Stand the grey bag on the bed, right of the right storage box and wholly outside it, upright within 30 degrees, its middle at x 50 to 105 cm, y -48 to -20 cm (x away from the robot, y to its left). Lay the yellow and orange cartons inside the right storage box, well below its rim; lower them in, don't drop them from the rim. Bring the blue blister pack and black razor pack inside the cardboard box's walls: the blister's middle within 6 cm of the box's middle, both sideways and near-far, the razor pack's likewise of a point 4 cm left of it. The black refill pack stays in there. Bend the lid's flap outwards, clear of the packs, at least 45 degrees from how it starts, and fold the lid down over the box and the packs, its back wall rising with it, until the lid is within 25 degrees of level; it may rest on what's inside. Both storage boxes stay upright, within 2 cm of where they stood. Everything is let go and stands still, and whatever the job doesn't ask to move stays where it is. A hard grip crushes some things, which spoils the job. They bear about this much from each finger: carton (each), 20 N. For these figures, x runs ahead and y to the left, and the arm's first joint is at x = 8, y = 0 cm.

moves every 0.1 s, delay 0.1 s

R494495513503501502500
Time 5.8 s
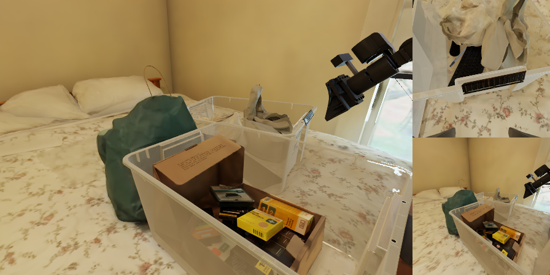C525 R601561421451571551573501569075

R489491526506501505500
R485489535507502506500
R486495536505502505500
R485498535505501504500
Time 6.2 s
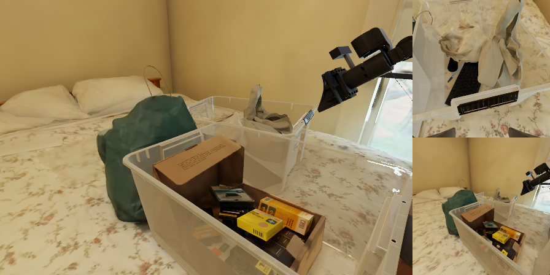C525 R597556430447561559575500566074

R485497535505500504500
R484497536505500504500
R484498537506500505500
R484502537506499505500
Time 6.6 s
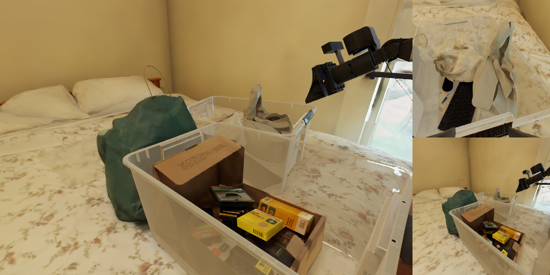C525 R592552441445553565576501565074

R485506537505499504500
R484510537504499503500
R483512538503499502500
R484514538503498502500
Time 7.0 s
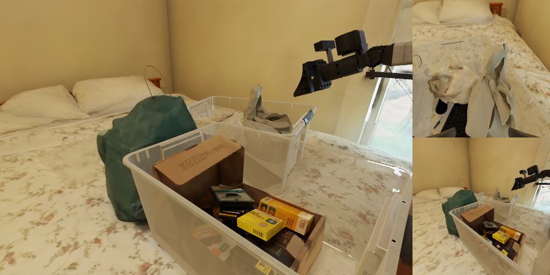C525 R586550455442540571577501563074

R484515538504498502500
R484517538504498502500
R484519538503498502500
R484520538503498502500
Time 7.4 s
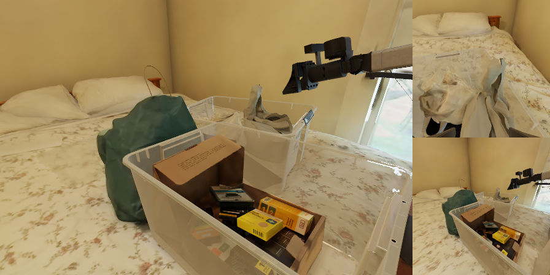C525 R580551469440531574578501563074

R485520538503499502500
R484520538503499502500
R484520539504499503500
R490519526
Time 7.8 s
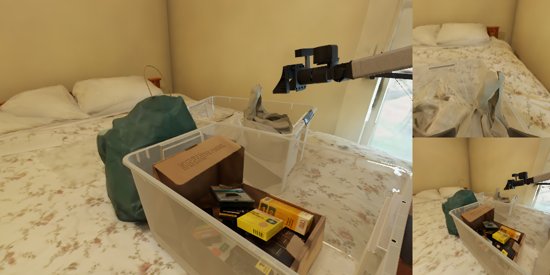C525 R574553482438522576578501563074

R492520523500499501500
R491517523500499501500
R489515525501499502500
R493519518
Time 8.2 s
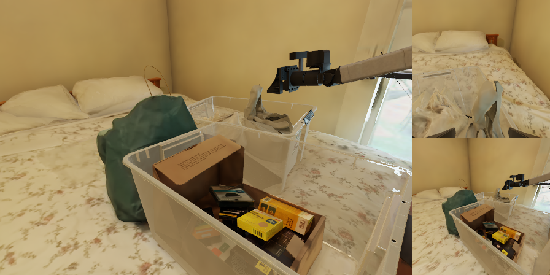C525 R571554490438516577578500563074

R495521515499499500500
R495519514
R495517515499499500500
R495518513
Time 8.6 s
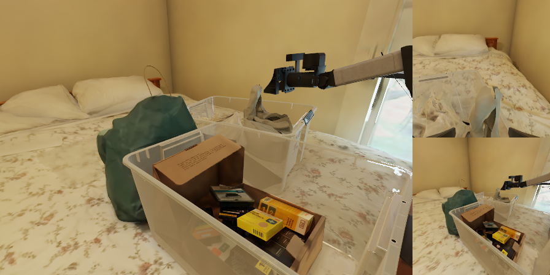C525 R569555494438513577578500563074

R496519512499499500500
R496519512
R496520512
R496520511498499500500
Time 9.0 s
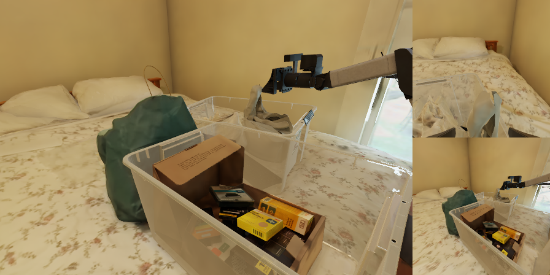C525 R568555497437511577578500563074

R498519508
R499520506497499499500
R499519505497499499500
R499518504497499499500
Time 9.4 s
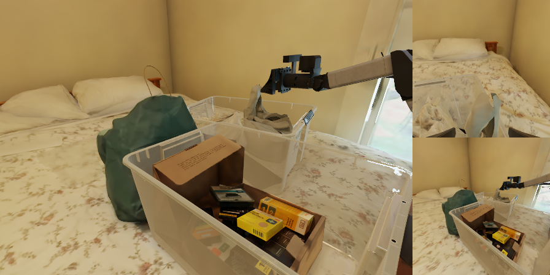C525 R567555499437510577578500563074

R499518504497499499500
R499518504497499499500
R500517503497499499500
R500511502
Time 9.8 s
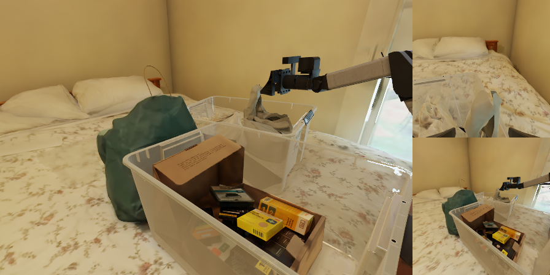C525 R567558499437511577577500563074

R500504500
hold
hold
hold
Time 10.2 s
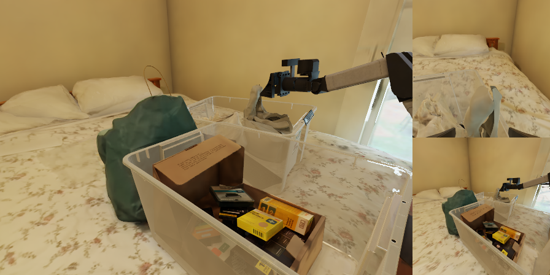C525 R567560500437512576577501564074

R493500510
R486501520
R487502518
R488506516
R488505515
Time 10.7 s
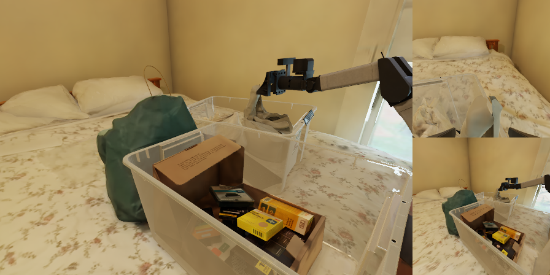C525 R564559505437511576577501564074

R487502515
R489502511
R490503509500501499477
R491503507500501499477
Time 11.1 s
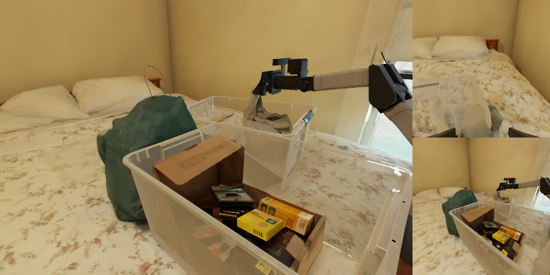C525 R561560511437511576577501564068

R492503507500501499490
R493504506499501499509
R492504506
R492504506
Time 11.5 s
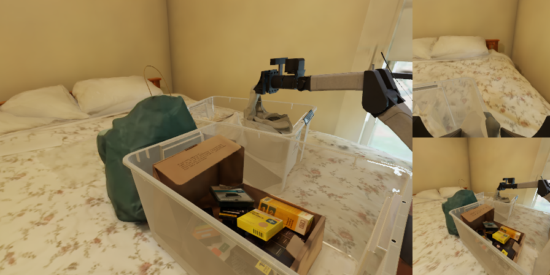C525 R559560513437512576577501564051

R493504504
R494504501500501499460
R495504499500501499460
R496504498500501499463
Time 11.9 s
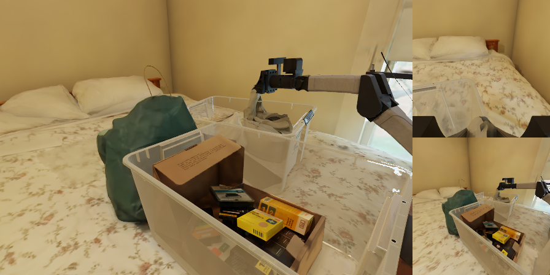C525 R558560515437511576577501564026

R496504498499501499485
R496505498499501499489
R496504498500501499489
R496504498500500499489
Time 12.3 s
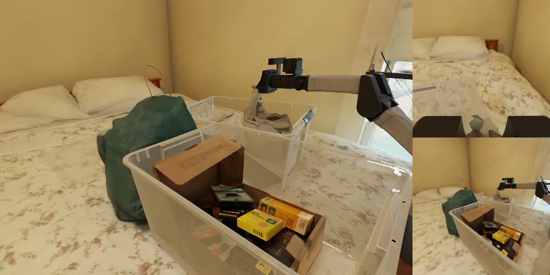C525 R558560515437512577577501564012

R497504499
R499503500
R500502501
R501500501
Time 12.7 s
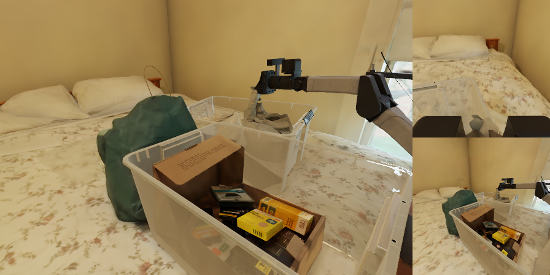C525 R557561514437512577577501564012

R501498500
R501497500
R501498500
R501498500
R501497500
R501498500
R500498500
R501498500
R501498500
R500498500
hold
R501498500
R501498500
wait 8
R501479497502500502490
R503459494504501504490
R504438491507501507490
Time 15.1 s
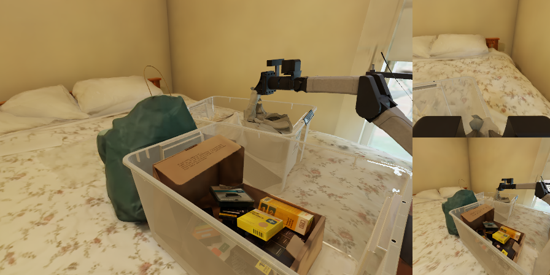C525 R557562514437513576577500564012

R506418489511501509490
R505423490510501509490
R507410487514502512490
R507412488515502512490
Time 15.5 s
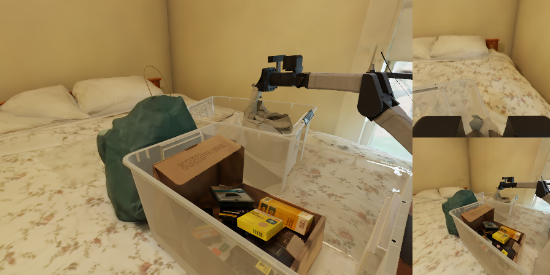C525 R557557514437512577577501563012

R507416488514502511490
R507424487512501509490
R510408484516502512490
R509412484516502512490
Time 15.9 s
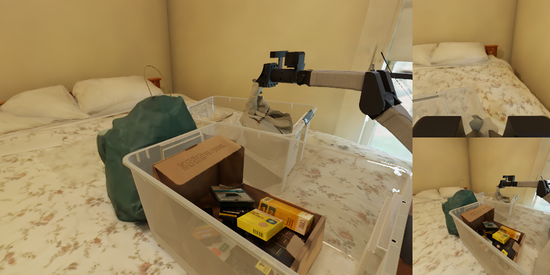C525 R558552513437508577578501563012

R509415484515502511490
R508418484513502510490
R508421485513502510490
R507424486513501510490
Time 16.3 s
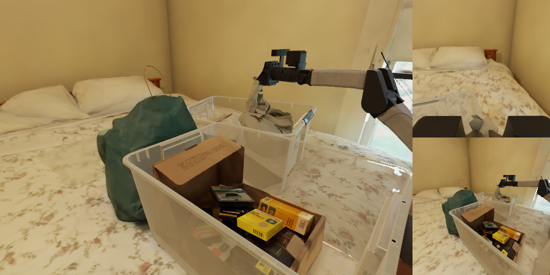C525 R558549513438504578578501562012

R508425486512501509490
R508429486511501508490
R511415482515502511490
R509430485513502509490
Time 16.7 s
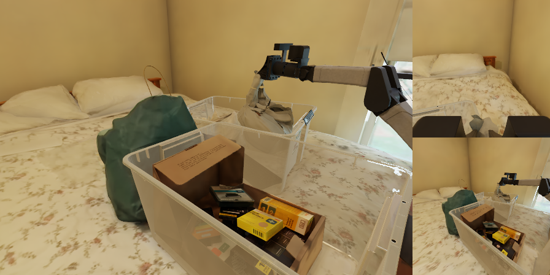C525 R559539512439496579579501562012

R510433483513502509490
R511444482510502508490
R512454483508503507490
R514459482505503505490
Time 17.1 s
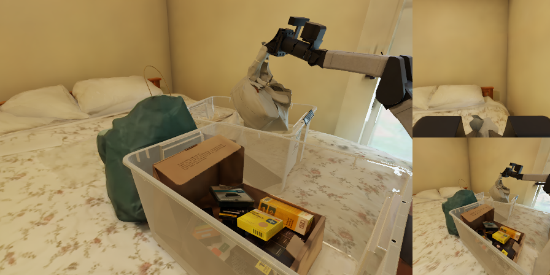C525 R562509505442472577580500560012

R517457480505503504490
R522453478506503504490
R526450477506503505490
R531450478507502504490
